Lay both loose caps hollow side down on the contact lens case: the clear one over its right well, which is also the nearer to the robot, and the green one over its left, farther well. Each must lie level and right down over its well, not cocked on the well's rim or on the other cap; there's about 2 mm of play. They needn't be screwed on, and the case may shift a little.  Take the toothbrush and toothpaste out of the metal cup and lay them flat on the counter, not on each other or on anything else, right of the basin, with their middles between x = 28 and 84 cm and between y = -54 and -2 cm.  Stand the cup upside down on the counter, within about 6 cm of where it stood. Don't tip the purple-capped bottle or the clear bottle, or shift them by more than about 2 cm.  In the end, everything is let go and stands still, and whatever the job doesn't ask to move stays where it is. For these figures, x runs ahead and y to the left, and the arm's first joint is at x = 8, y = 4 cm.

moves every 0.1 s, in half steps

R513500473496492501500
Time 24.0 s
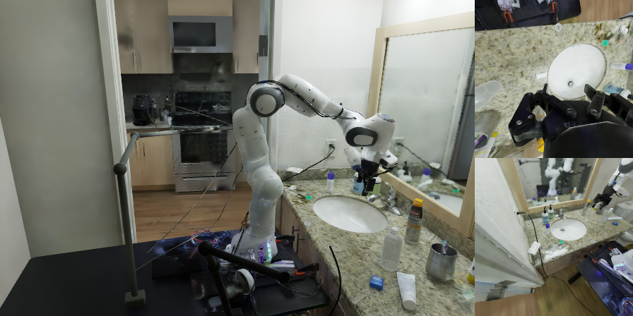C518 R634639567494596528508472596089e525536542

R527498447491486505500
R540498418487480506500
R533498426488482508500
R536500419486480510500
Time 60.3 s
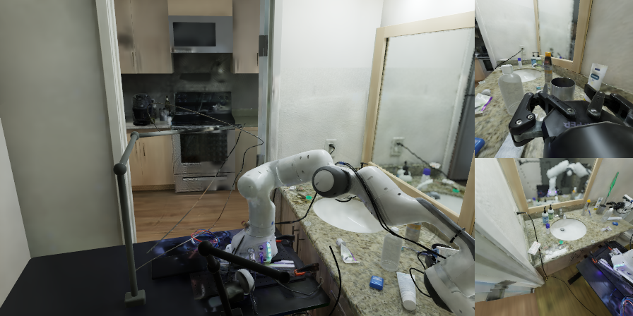C518 R678658480536505593593500464089e586600495

hold
R505516517
R511534532
R515548548
R515554554
R511546549
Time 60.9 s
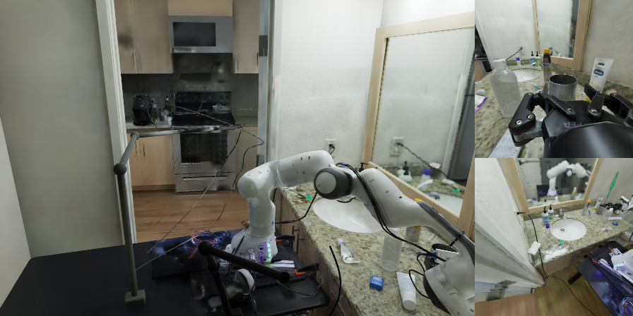C518 R680663484536505593593502463089e587602496

R508534543
R506524536
R505516532
R503512526
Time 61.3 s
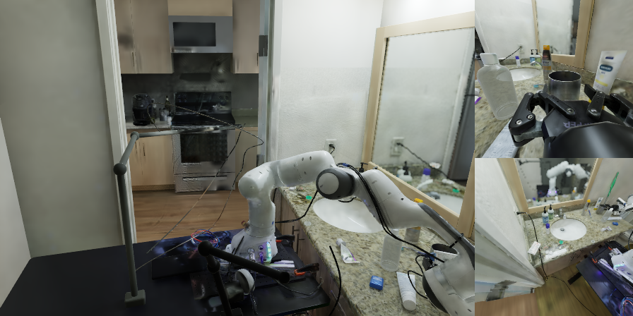C518 R683668489536505593593503464089e589602498

R501508525
R501506525
R501506527
R501506527
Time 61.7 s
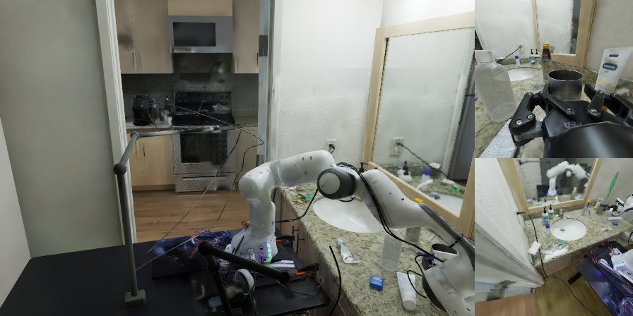C518 R683669492536505593593503464089e590602499

R502504529
R500502523
R499498517
R495496512
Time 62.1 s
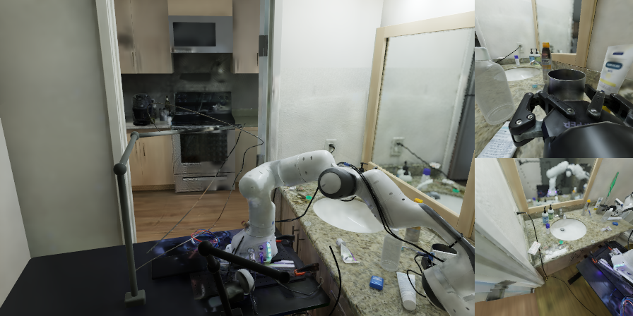C518 R684670494535505593593503464089e590602500

R494496510
R494496510
R494494510
R494494510
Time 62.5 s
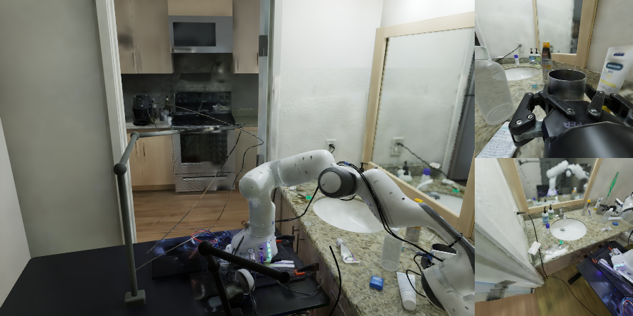C518 R684670494536505593593501464089e590602500

R496496507
R495498505
R496502501
R496504499
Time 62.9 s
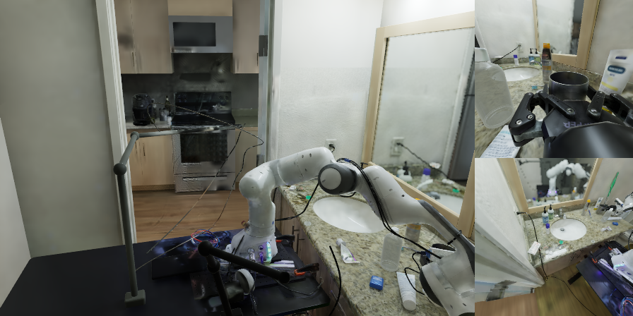C518 R684669495537505593593500463089e590599501

R497506497
R497504497
R499504498
hold
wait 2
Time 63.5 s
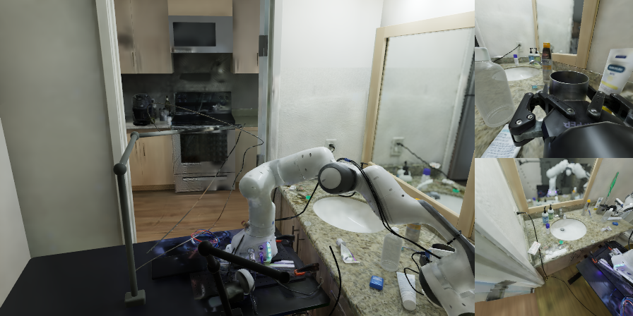C518 R684669495537505593593500463089e590599501

R500502500500498500460
R500502500500498500460
R500502500500498500460
R500502500500498500460
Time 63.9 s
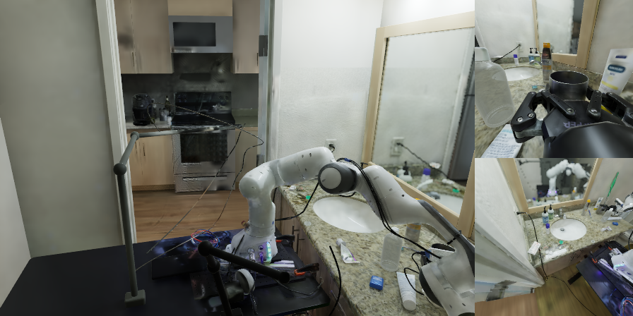C518 R684669495537505593593500463081e590599501

R500502500500498500460
R500502500500498500460
hold
hold
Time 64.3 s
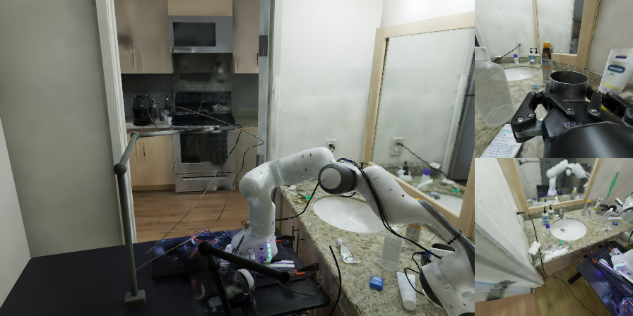C518 R684669495537505593593500463081e591599501

hold
hold
R498478499
R496454499
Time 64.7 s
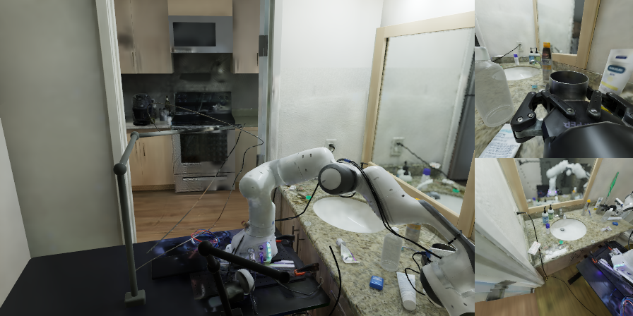C518 R684669495536506593593500464081e590599501

R496422499
R496390499
R494362500
R492348502
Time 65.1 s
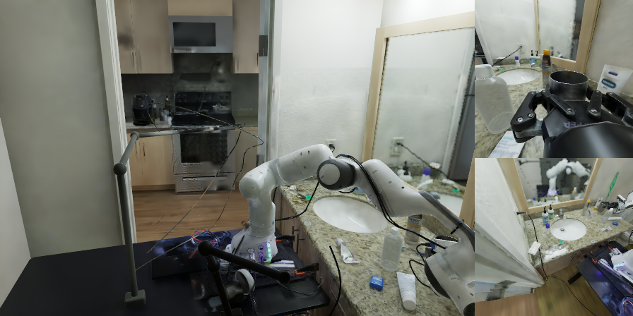C518 R685658494535506594594499465081e589595502

R489380505487500462490
R486420508474498420490
R482458511460496385490
R483482513455494369490
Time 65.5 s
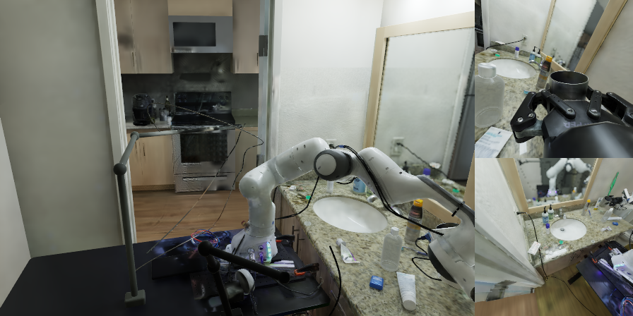C518 R685647493535507594587459471081e587588503

R487488512453494360490
R491484511452494356490
R492478508449494354490
R493476506449494352490
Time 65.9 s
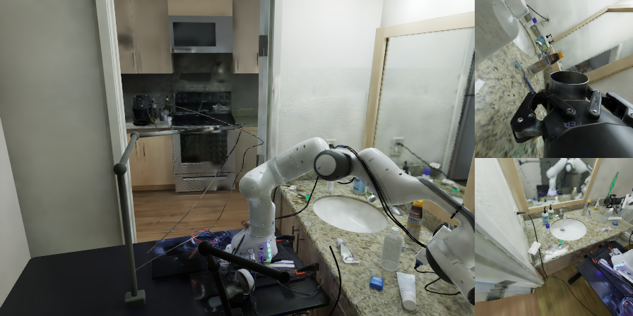C518 R684649494534507594538408493081e587588503

R493476504449494352490
R495474504449496352490
R495474504448496350490
R497474503448496350490
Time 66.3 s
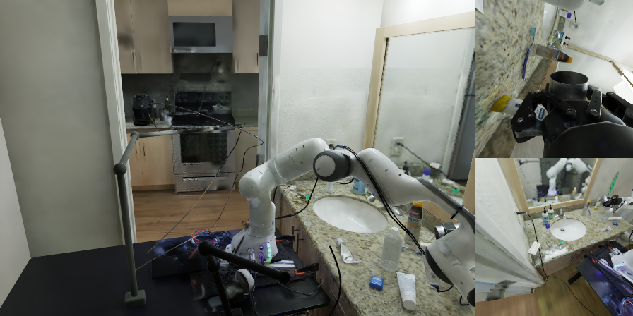C518 R684649494534506594476404515081e587588502

R497476503446496351490
R497476503446496351490
R499476502446496351490
R499476504446496349490
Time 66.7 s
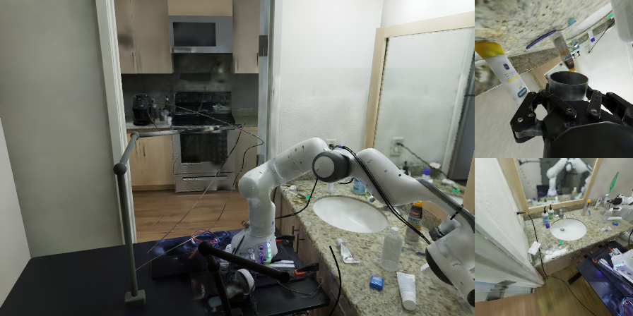C518 R684648494534506594415460533081e586587501

R498506509450496396490
R496536516455498442490
R495548520463500477490
R495558526465500493490
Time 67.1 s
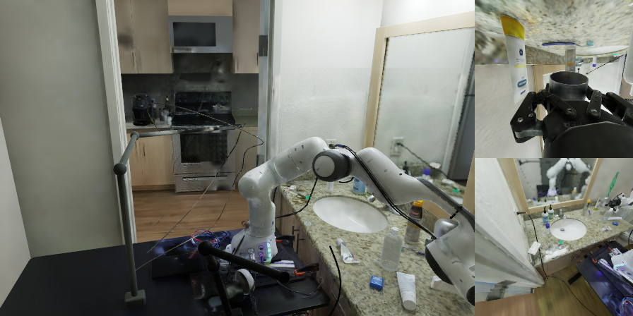C518 R684656495534516593406495535081e586587502

R494566531463502502490
R493560527466502503490
R490564525468502505490
R487566522470502504490
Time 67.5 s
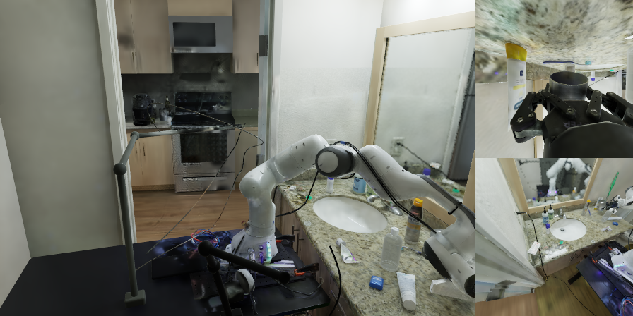C518 R684669498532533589406497534081e589585507

R488544516480504502490
R486530510487504499490
R487520506493504498490
R488514501496504495490
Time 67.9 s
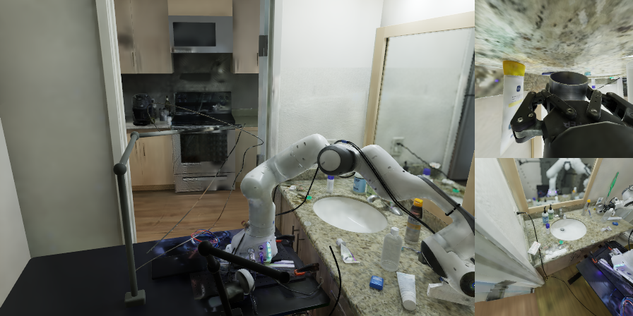C518 R684676499531539587406497535081e590585509

R492510502496502495490
R495508504498502494490
R497508503
R499506502
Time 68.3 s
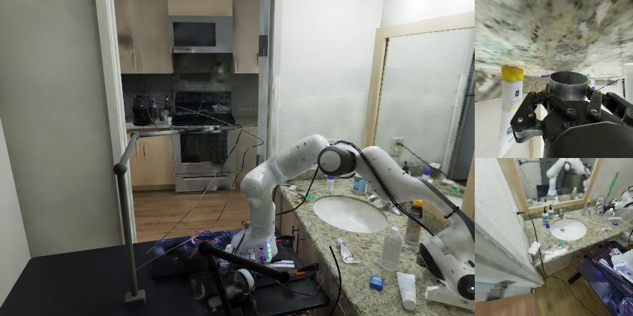C518 R683679499531539587406497535081e590585509

R499504502
R498500492
R494498485
R486496464
R479494446
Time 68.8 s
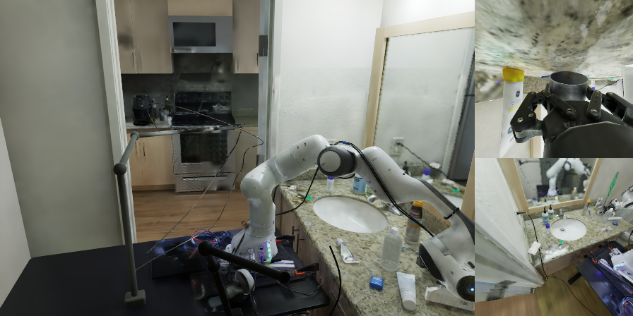C518 R682679498532539586407497536081e590586508

R473492433498502494514
R469490428499500496508
R469486428501498496508
R472484431
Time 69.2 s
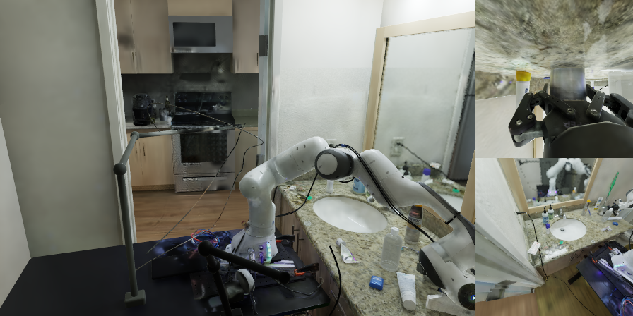C518 R678679487533540585407498537089e588587504

R475468434
R477456438
R483422453
R488396466
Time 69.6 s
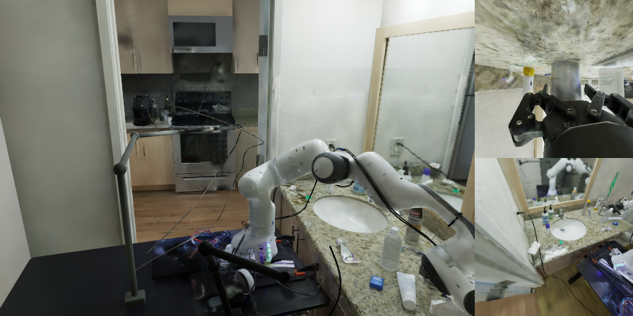C518 R675673478533539586407499536089e585589499

R493412483
R495436495
R495462504
R493480506
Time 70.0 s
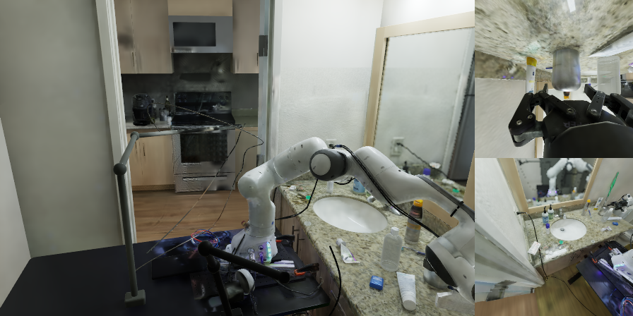C518 R675665476532540586407500536089e584587499

R493486506
R495486505
R495488504
R497488503
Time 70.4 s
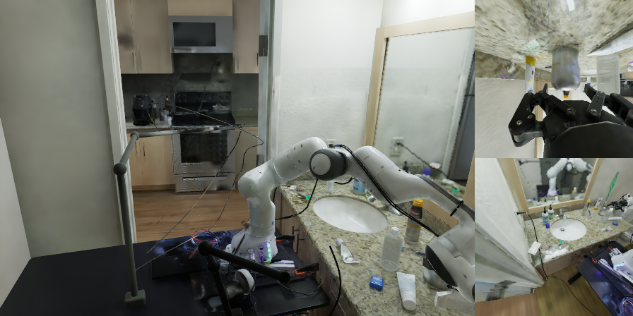C518 R674665476532539586406499535089e584586499

R497492503
R497494503
hold
hold
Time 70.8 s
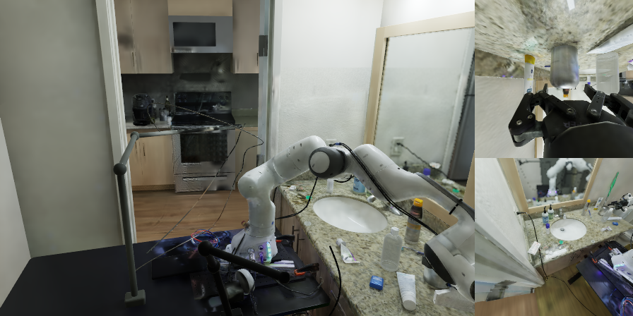C518 R674663477532539586407499536089e583585499

hold
R504504499
R503504497
R503502495
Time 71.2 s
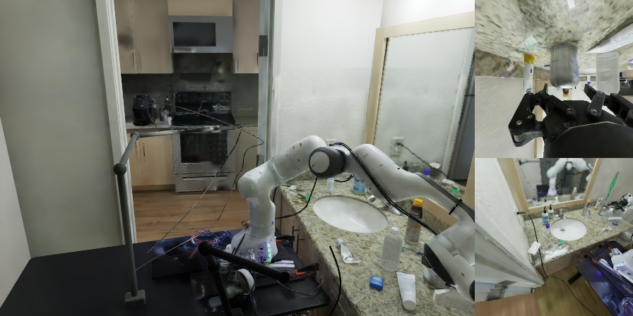C518 R674663477533538586407499536089e583584500

R503504495
R503504495
R503504497
R503504497
R503504497
R493464521484492502500
R483426542469484507500
R476388565457478510500
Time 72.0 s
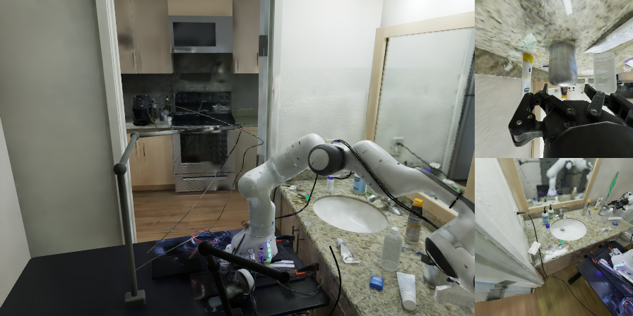C518 R673660478528545585405499531089e582580502

R471362583451476511500
R462368596454478513500
R452386603460480511500
R447424602472484510460
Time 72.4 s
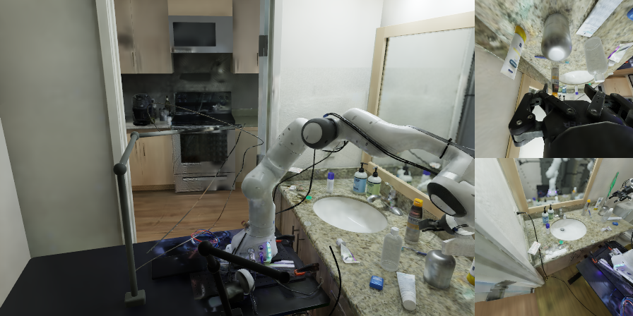C518 R670640491513566574401501516088e578562517

R445456600481486507460
R451480584488490508462
R453500584493492506472
R453508586497492503483
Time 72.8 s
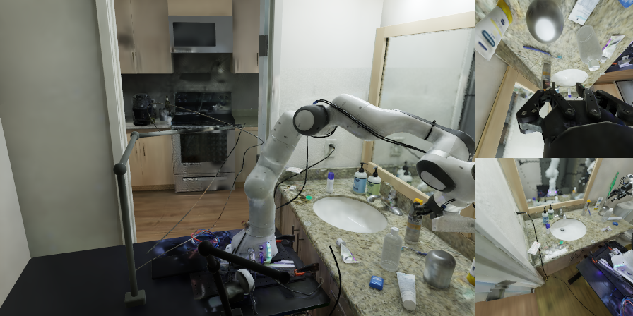C518 R664636504504571570400499508051e571553526

R454512590499492502493
R454514596501490502500
R455514598502490499500
R456516597501488498500
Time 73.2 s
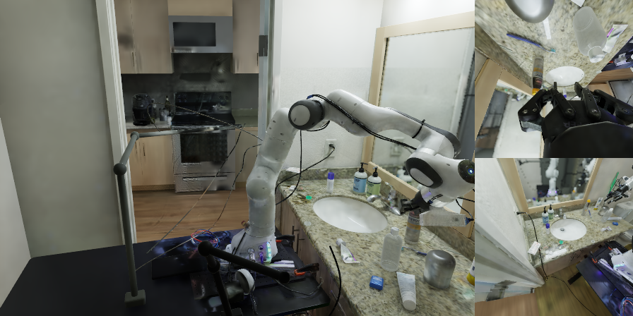C518 R659639518498571570400497501048e566549531

R464512572501492498500
R464512570501492498500
R464512572501492498500
R460514582503490497500
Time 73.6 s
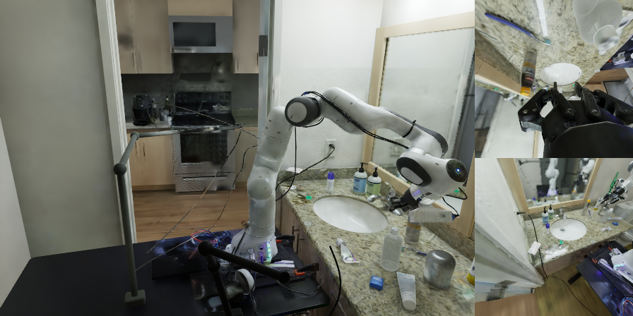C518 R654642529494571570400496495048e563546535

R469510567501492498500
R467510569501492498500
R466510572501490498500
R464512581503490497500
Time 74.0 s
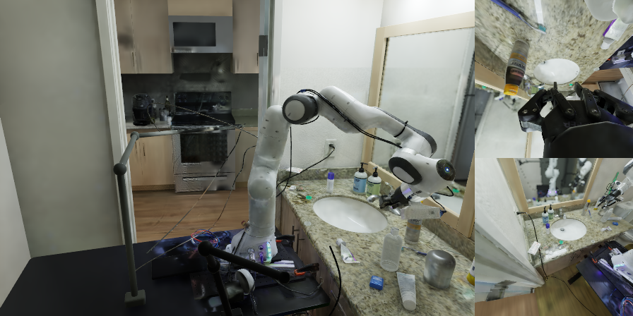C518 R650644540489570571401496489048e560544537

R470510564501492498500
R471510568501492498500
R470512571503492497500
R466512580503490497500
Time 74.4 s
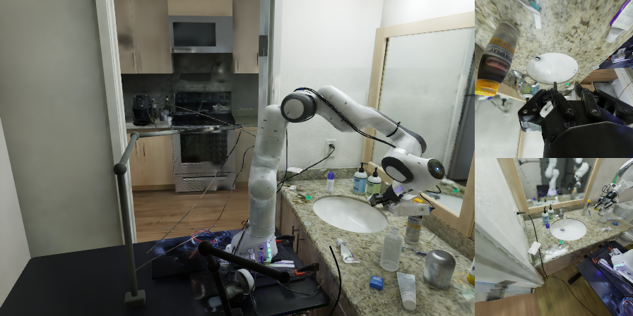C518 R646647551484570570402495483048e557543540

R474508563503492497500
R473508568503492497500
R474508572503492497500
R471510581505492496500
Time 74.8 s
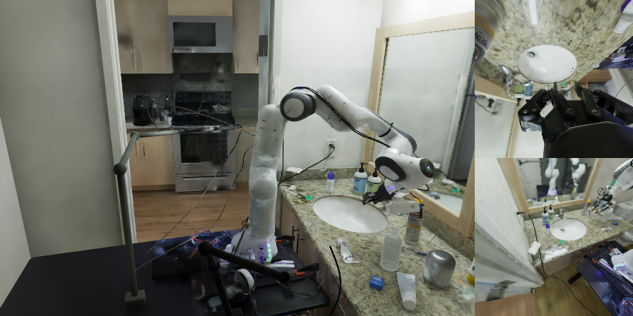C518 R641650562479569569403495476048e555542542

R479506566505496496500
R478506570505496496500
R479506574507496496500
R478508585509494495500
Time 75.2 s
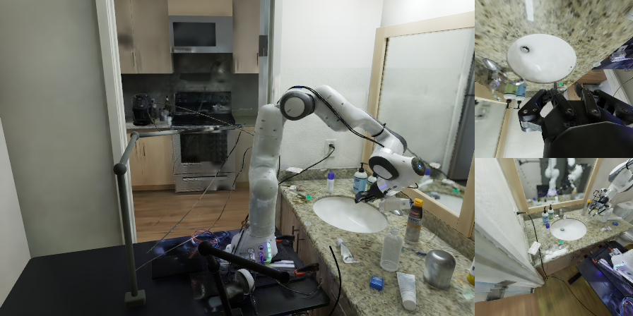C518 R636653572474569567405495469048e554541544

R485504573509498495500
R484504575507498496500
R483504580510496497500
R479506587510496497500
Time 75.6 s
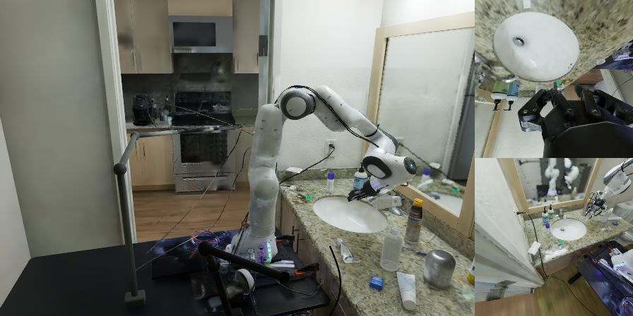C518 R632656583470569566407495463048e554541546

R487502572510498497500
R485504575508498498500
R485504579510496497500
R483508588510496497500
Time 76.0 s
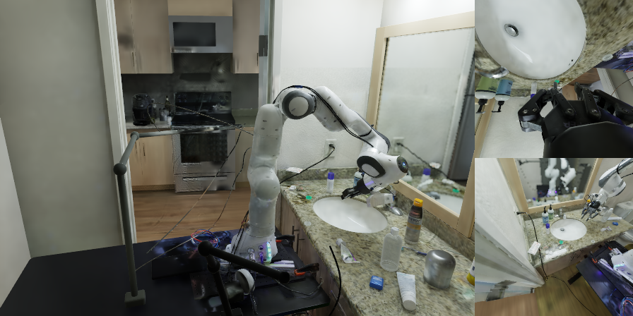C518 R628658594466568565410495458048e554541549

R487506574508498498500
R488508576508498498500
R487510578508496500500
R485512589510496499500
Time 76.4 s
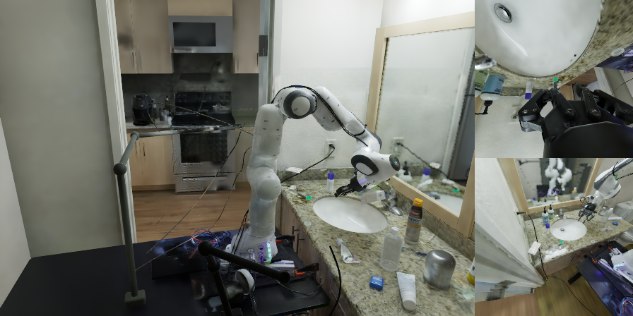C518 R624659603463568563412496453048e553541551

R491512573509498502500
R490514577511496501500
R489516580511496503500
R486518591514496504500
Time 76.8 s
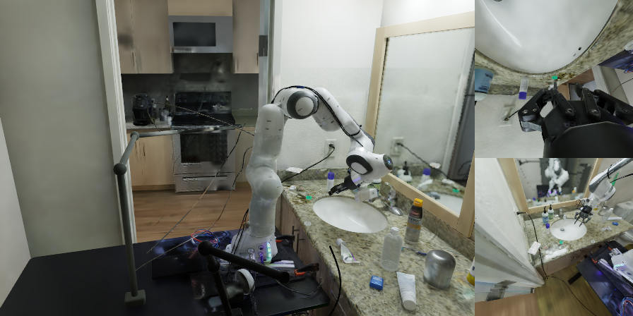C518 R619662614459567562415496448048e555542554

R496512574511498503500
R494514576514496504500
R495512580517496508500
R493512587519496509500
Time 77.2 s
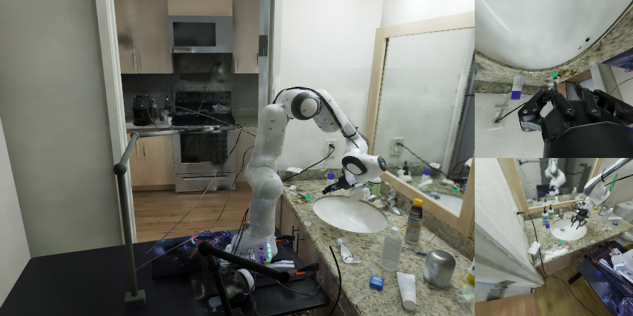C518 R614664624454564562418496443048e557543557

R487514597525494514500
R482514600528492517500
R484510594528492519500
R484510592534492524500
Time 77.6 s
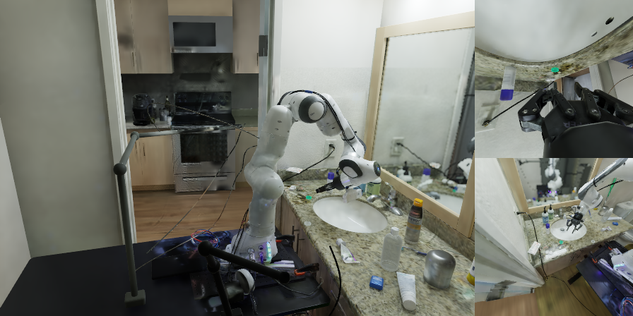C518 R607668637446555563423497437048e564547561

R485506587534492526500
R488506582534492526500
R501502562526496520500
R505500557524498518500
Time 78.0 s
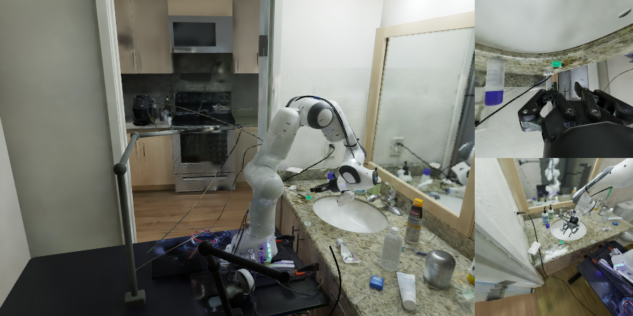C518 R602670646437543565427497432048e572553565

R508496550523500516500
R507492548523500514500
R508494543521502515500
R509494539518502514500
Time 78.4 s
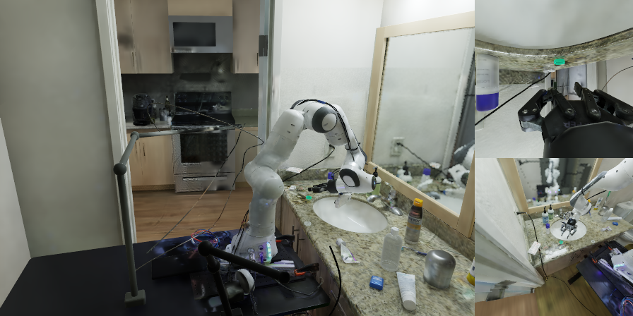C518 R600671650433536565429498429048e577556566

R510494537518504512500
R512492534516504512500
R513492532516504512500
R513492532516504512500e532530497
